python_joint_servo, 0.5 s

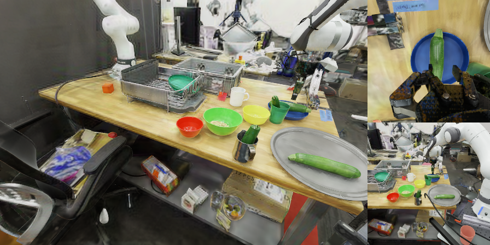R joints -15 53 -15 -83 16 134 -66, 642 -321 93, -1 -1 -100, -49 87 0, 46. Camera 186 519 444, 74 -39 -55, -45 -89 2
arm.servo_j([-0.255, 0.920, -0.259, -1.456, 0.286, 2.339, -1.151])
arm.gripper.move(0.046)

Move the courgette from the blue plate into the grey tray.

arm.servo_j([-0.290, 1.083, -0.222, -1.318, 0.299, 2.376, -1.190])
arm.gripper.move(0.062)
